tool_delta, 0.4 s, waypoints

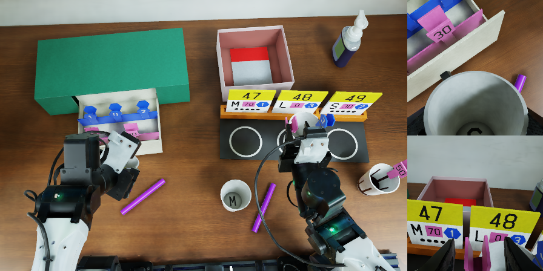R 217 703 284, -4 17 99, 100 -8 5, 37. L -177 756 211, 18 85 49, 89 7 -46, 61. Camera 897, 1 93 36, 100 -1 0

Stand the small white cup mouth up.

R500500500500500500501 L589598556508549478495
